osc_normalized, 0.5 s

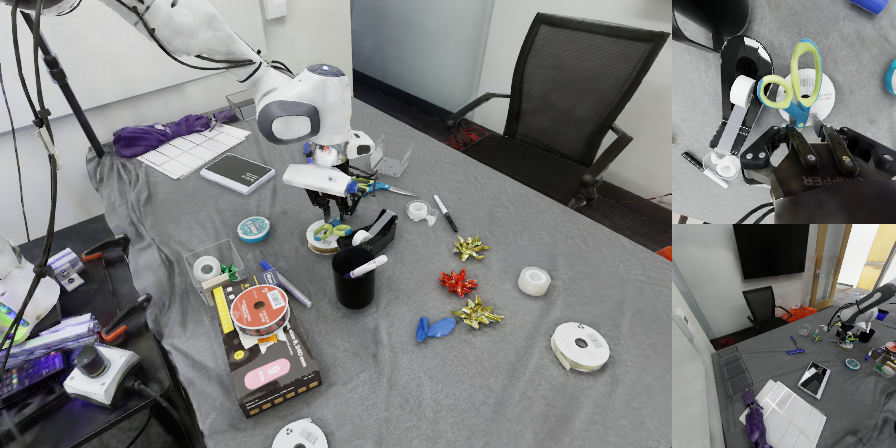R 630 -136 37, -3 -2 -100, -50 87 0, 38. Camera 272 -725 628, 39 64 -66, 82 -56 -6

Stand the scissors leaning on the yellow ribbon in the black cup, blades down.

[0.002, 0.000, 0.000, 0.000, 0.000, 0.000, 0.15]
